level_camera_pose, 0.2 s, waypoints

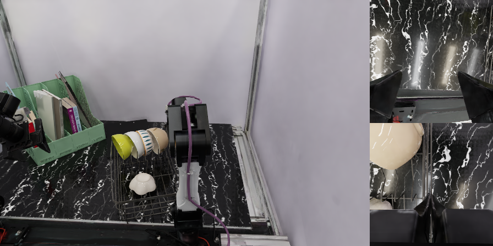R -35 612 893, -16 76 62, 97 0 25, 2. L -526 551 779, 16 79 59, 94 -30 16, 92. Camera 732, 0 48 88, 100 0 0
R491653473484576562597500525002 L368638445516579559594470516092

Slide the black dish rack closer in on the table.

R490653476489575566599500517000
